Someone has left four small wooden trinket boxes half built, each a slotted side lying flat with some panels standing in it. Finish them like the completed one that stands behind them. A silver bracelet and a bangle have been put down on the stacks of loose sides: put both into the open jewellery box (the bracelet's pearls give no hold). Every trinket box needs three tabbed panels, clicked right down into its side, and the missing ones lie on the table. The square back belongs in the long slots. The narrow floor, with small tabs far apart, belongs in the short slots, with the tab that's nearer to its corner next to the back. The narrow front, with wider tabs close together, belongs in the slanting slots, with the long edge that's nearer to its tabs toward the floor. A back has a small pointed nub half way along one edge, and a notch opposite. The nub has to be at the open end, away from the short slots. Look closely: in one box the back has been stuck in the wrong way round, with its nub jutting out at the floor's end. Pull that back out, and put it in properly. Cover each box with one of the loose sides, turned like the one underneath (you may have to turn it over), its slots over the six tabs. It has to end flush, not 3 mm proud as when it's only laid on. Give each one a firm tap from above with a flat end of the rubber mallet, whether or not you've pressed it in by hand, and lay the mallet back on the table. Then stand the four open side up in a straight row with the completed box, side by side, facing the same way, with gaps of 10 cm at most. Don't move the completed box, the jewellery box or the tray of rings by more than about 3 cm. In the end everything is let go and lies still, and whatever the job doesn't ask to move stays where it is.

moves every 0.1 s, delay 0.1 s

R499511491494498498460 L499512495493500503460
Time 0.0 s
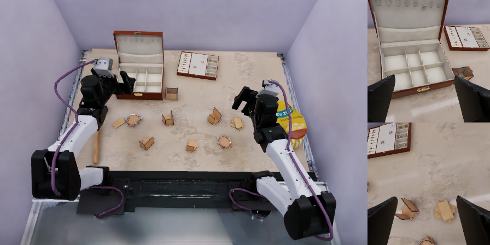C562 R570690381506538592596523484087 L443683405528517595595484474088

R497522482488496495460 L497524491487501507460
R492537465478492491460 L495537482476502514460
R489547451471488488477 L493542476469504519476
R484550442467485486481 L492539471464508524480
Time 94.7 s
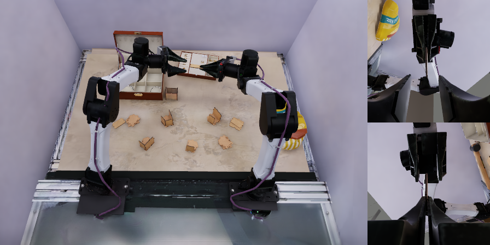C562 R522681414409514538495590457002 L507684417598515512509409541041

R504507499495504495499 L483547459517497530500
R507512497491507492499 L495557441521500540500
R515518486483513485499 L501554438520505541500
R522520474478518480499 L504551440518510539500
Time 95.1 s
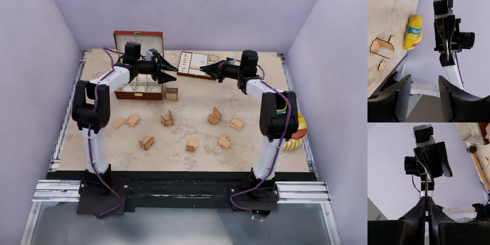C562 R523683414410519540498588452002 L500692408592534520528408527041

R528521462475519474499 L503543455513511531500
R532523457473519470499 L499540465509509526500
R534526455473516466499 L497534473505506519500
R536530453471515464499 L498526478503505515500
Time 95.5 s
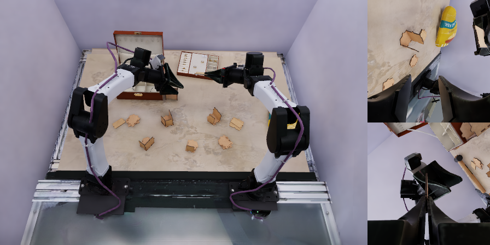C562 R528683405424544548506578438002 L502699396582554517553416508041

R538527451471512460499 L499518483502504510500
R539519448473509457499 L500513486502503507500
R542512445474505452499 L500510490501502505500
R546509441473502449499 L499509492500501504500
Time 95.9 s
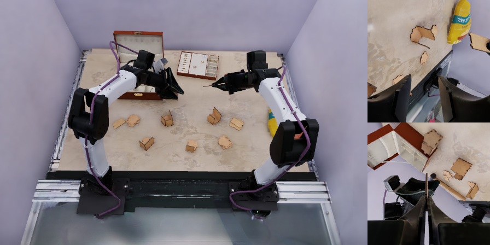C562 R537686393451576542522557421002 L503702393579559516560420503041

R549506442474499446499 L499509492499500504500
R551506444473496444499 L499509493499500504500
R543520456476494446499 L500508493499500503500
R535530467478492449499 L500508493499500503500
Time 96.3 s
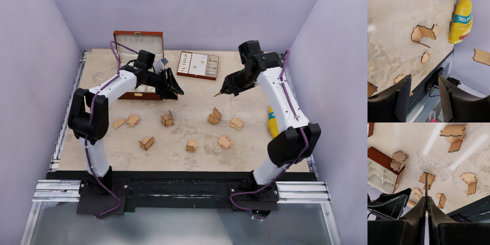C562 R545681381489595530543532416002 L502702392578560515560420502041

R519552483486493466499 L500507494
R507566500494496481499 L499506495
R506573504497499491499 L498505498
R505571504499500495499 L499503499
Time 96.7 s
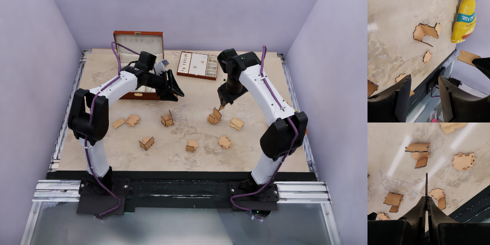C562 R547696374515598516557505418002 L503704391577562515562422502041

R506554505501501497499
R507544503501501497499
R508532501500501497499
R509527498499501496499
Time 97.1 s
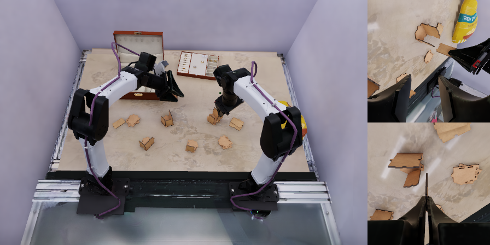C562 R547713374516598514557502418002 L502704391577562515563422503041

R510520496498501495499
R511517493496501495499
R511513494496501495499
R511511494496501495499
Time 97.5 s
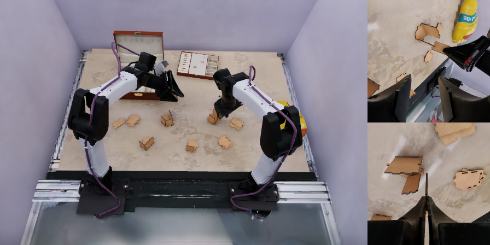C562 R547717374516598514557503418002 L502704391577562515563422503041

R511511493496501495499
R511511493496501495499
R511511493496501495499
R510508494496501495499
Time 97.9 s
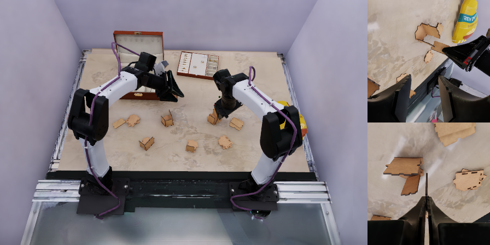C562 R547717373516598514557502418002 L502704391577562515563422503041

R507506496497500496499
R505505498498500497499
R504504498
R502502498
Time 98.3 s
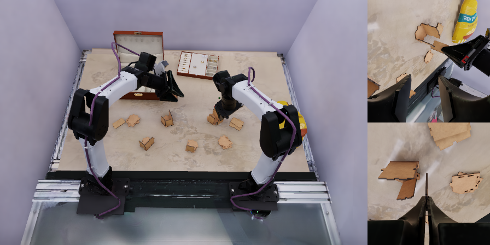C562 R549719373519597513557500418002 L502704391577562515563422503041

R502501498
R501500498
R501500498
hold
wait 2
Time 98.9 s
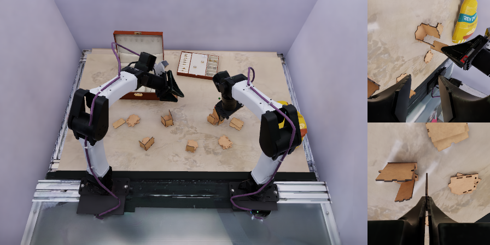C562 R549719373520597512557499418002 L502704391577562515563422503041

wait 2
R496501504
R493503509501501499499
R490505512
R488503516
R487498518505501501499
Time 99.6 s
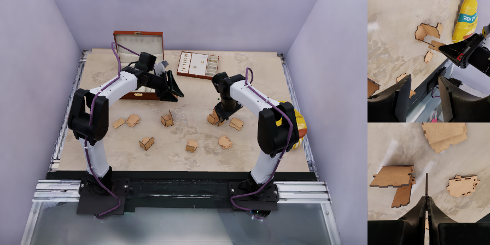C562 R550722372522597508557494418002 L502704391577562515563422503041

R487494518506501501499
R488495515506501501499
R489498514506501502499
R490499512506501502499
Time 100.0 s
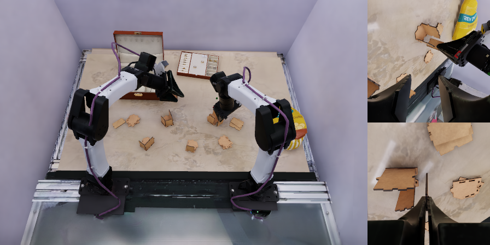C562 R549723374523597508557493418002 L502704391577562515563422503041

R490500512506502502499
R491502510505502502499
R492502508504501501499
R492502507504501501499
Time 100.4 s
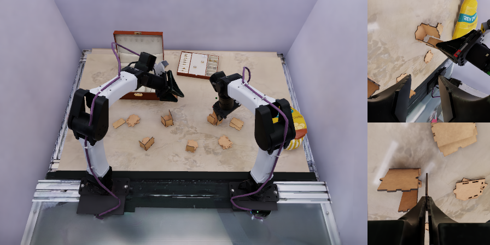C562 R548724375522597510557495418002 L502704391577562515563422503041

R493501506504501501499
R493501506504501501499
R493500506503501501499
R493499506503501501499
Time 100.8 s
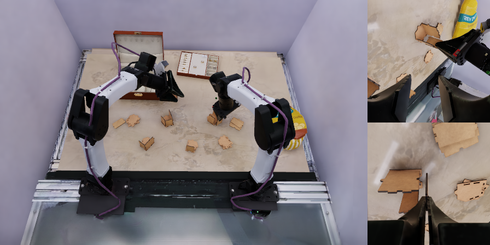C562 R548724376522597510557495418002 L502704391577562515563422503041

R494499505503501501499
R495499505503501501499
R497499504
R499499503
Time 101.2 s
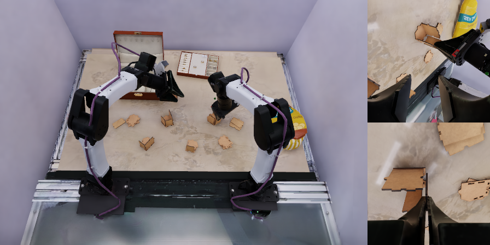C562 R547725376522597512557497418002 L502704390577562515563422503041

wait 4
R499498499
R498497499
R498497499
R498497499
R499497500
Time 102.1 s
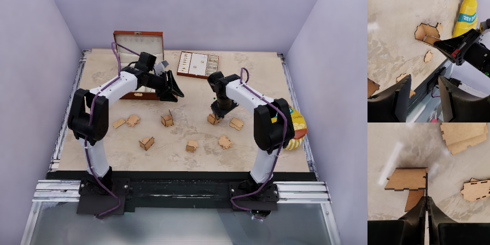C562 R546725377522597513556498417002 L502704390577562515562422502041

R499497500
R499497500
R499497500
R500497500
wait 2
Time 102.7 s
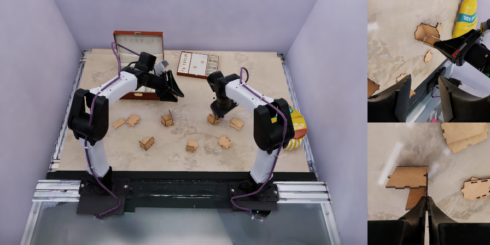C562 R546724377522597513556498417002 L502704390577562515562422502041

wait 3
R501501501
R501501501
R501502501
R501503501
R501504501
R501506501
R501507501
R501508501
R501508501
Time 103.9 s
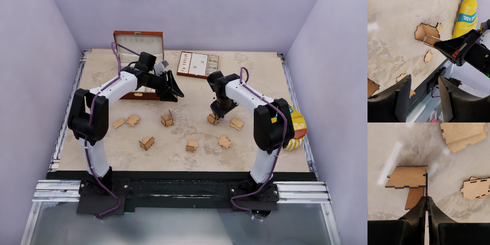C562 R546724377522597513556498417002 L502704390577562515562422502041

R502509501
R502509500
R502509499
R502509499
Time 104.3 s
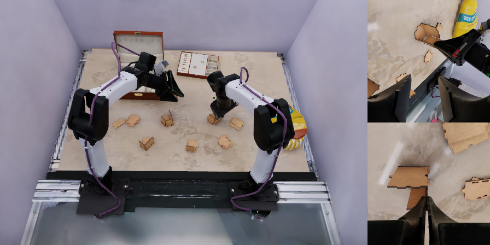C562 R546724377521597514556499417002 L502704390577562515562422502041

R502509499
R502509498
R502507498
R501505498
